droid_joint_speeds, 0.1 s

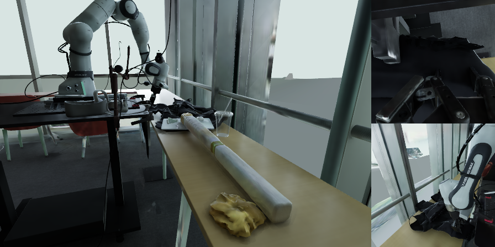R joints 28 45 -2 -119 21 145 12, 397 230 62, -37 4 -93, 8 100 1, 44. Camera 258 -1316 372, 25 93 -28, 96 -26 0

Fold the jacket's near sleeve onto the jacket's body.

[0.01, -0.04, -0.01, -0.04, 0.00, 0.03, 0.03, 0.95]
